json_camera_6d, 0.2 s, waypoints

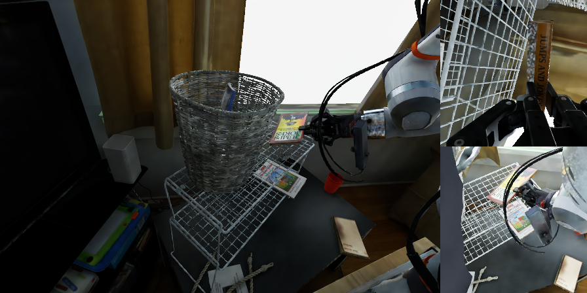R 281 -55 720, -83 6 56, -38 -79 -48, 15. Camera 869, 6 -79 -61
{"arm": {"position": [0.281, -0.055, 0.720], "rotation": [-0.415, 0.613, -0.672, -0.381, -0.788, -0.484], "gripper": 0.015}}

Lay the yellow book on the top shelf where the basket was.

{"arm": {"position": [0.258, -0.060, 0.750], "rotation": [-0.387, 0.570, -0.725, -0.421, -0.808, -0.412], "gripper": 0.000}}
